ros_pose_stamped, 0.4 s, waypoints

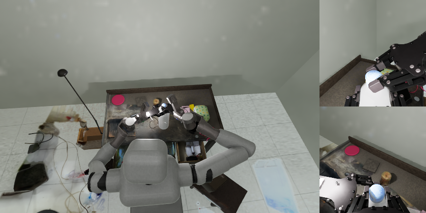R 475 -110 332, 73 50 -46, 56 -83 0, 30. L 475 -104 299, 44 -89 -9, -90 -44 0, 53. Camera -112 -44 1270, 53 -3 -85, -7 -100 -1
right_pose: {position: {x: 0.4754, y: -0.1096, z: 0.3320}, orientation: {x: -0.817, y: -0.253, z: -0.496, w: 0.152}}
right_gripper: {position: 0.0300}
left_pose: {position: {x: 0.4748, y: -0.1037, z: 0.2989}, orientation: {x: 0.625, y: -0.390, z: 0.574, w: 0.358}}
left_gripper: {position: 0.0525}

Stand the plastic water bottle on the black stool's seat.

right_pose: {position: {x: 0.4745, y: -0.1112, z: 0.3319}, orientation: {x: -0.824, y: -0.232, z: -0.496, w: 0.144}}
right_gripper: {position: 0.0142}
left_pose: {position: {x: 0.4749, y: -0.1037, z: 0.2971}, orientation: {x: 0.627, y: -0.390, z: 0.572, w: 0.358}}
left_gripper: {position: 0.0145}
